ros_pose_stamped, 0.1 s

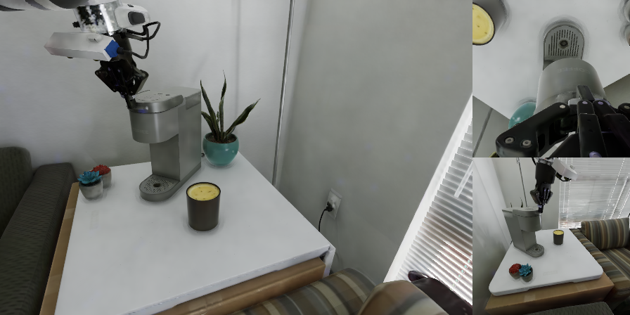R 708 194 306, 27 7 -96, -26 96 0, 0. Camera 327 -349 478, 76 47 -44, 55 -84 6
pose: {position: {x: 0.7076, y: 0.1944, z: 0.3060}, orientation: {x: -0.132, y: 0.981, z: 0.017, w: 0.138}}
gripper: {position: 0.0000}

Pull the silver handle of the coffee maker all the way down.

pose: {position: {x: 0.7064, y: 0.1948, z: 0.3323}, orientation: {x: -0.131, y: 0.977, z: 0.024, w: 0.166}}
gripper: {position: 0.0004}
